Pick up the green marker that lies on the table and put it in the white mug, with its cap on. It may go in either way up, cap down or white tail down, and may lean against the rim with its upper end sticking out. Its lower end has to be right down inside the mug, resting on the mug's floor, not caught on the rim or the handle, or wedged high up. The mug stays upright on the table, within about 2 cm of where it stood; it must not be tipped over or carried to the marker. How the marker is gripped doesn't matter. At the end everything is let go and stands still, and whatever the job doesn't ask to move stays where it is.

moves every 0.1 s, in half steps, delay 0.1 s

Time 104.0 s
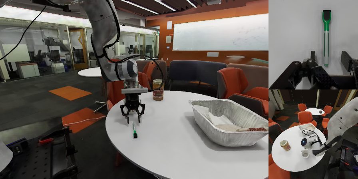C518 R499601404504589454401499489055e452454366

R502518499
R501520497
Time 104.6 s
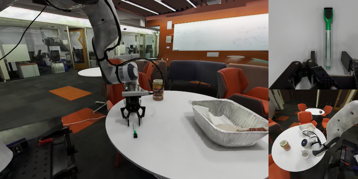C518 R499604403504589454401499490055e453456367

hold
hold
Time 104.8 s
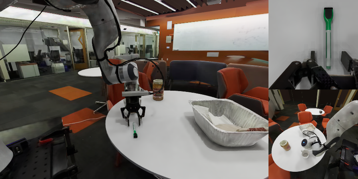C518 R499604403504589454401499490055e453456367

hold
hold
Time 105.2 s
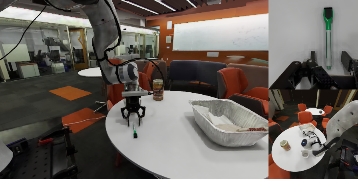C518 R499604403504589454400500491055e453457367

R497504499500500500460
R497504499500500500460
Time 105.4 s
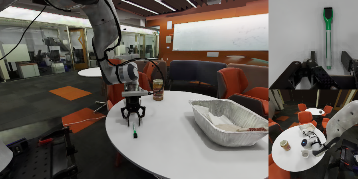C518 R499604404504589454400500491053e453456367

R497504499501500502460
R498502496501500502460
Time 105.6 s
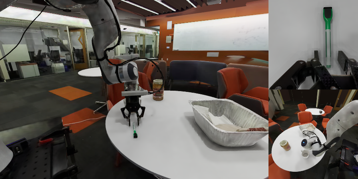C518 R499604404504589454400500491038e453456367

R499504494501500502467
R499506494501500502476
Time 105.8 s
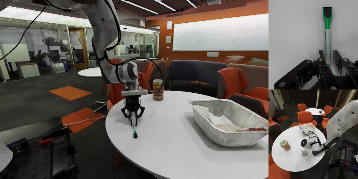C518 R499603404504589454400500491019e453456367

R499506494501500502486
R499504494501500502491
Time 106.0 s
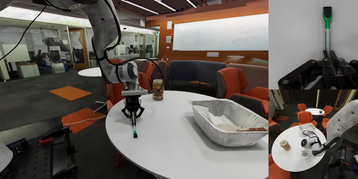C518 R499603404504589454400500491009e453456367

R499490494501500502491
R498478496501500502491
R496450505511498504491
R490422512520494508491
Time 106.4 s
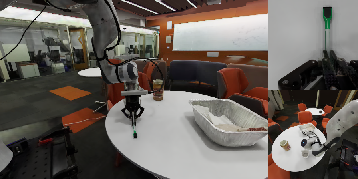C518 R499603405504589454400500491009e453456367

R484388526530490511491
R473362531539486516491
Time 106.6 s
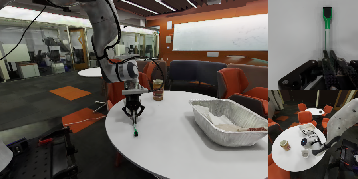C518 R500601407505591459400501490009e453453365

R465354538544482520491
R458356541545482522491
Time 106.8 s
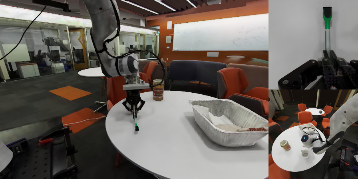C518 R500593412504595468401500487009e453447361

R455368543545480522491
R454380546546480519491
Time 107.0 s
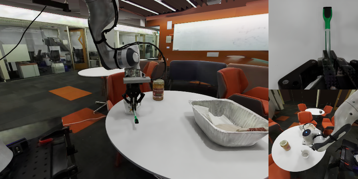C518 R499584417501598479401497483009e452440355

R456394547546480519491
R459402548545480518491
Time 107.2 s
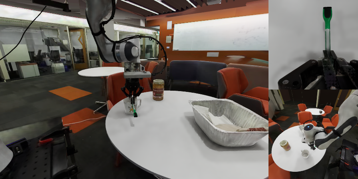C518 R498578421498599488402496480009e451437351

R465410549545480518491
R467414550546478515491
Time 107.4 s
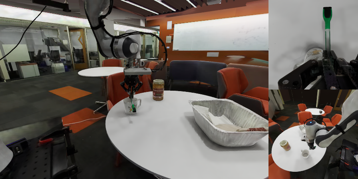C518 R496571426494600500403494476009e451433347

R470422551546478515491
R471426553546478515491
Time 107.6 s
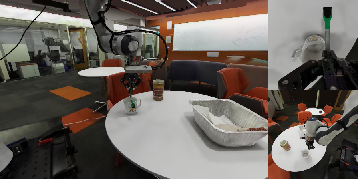C518 R494565433489598514405494470009e452431342

R473434552546478515491
R475444553546480515491
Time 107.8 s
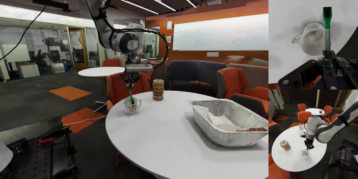C518 R493560438485596524406494466009e454431338

R480464539534484510491
R481476539534484510491
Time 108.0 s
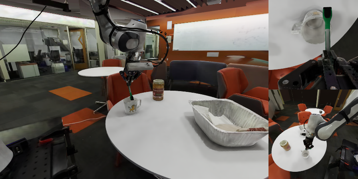C518 R492555442481593533408495461009e456431335

R482482540534484510491
R482482543534484510491
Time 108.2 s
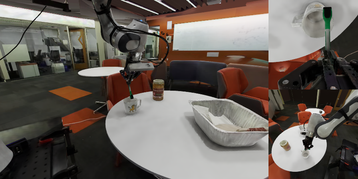C518 R491554444478590538409496459009e458433333

R487486531524488508491
R492494529522490507491
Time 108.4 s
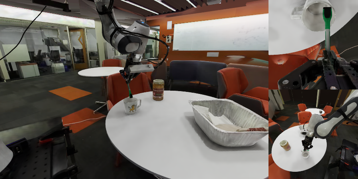C518 R490554447475587544410497456009e461435331

R492496529519492506491
R492498529518492504491
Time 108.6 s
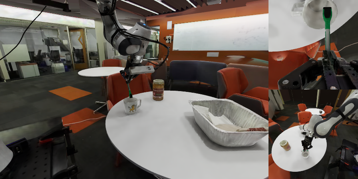C518 R490554448474585546411497455009e463437330

R491500527518492504491
R492498524518492504491
